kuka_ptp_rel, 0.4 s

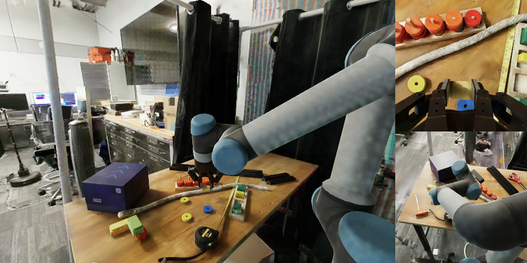R joints -328 -87 -127 -53 69 81, 468 28 91, 23 -28 -93, -76 -65 0, 30. Camera 16 471 461, 73 -64 -24, -66 -75 -1

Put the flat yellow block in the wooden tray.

PTP_REL {A1 -4.30, A2 10.33, A3 -9.62, A4 -2.71, A5 0.16, A6 5.40}
GRIP(0.1)
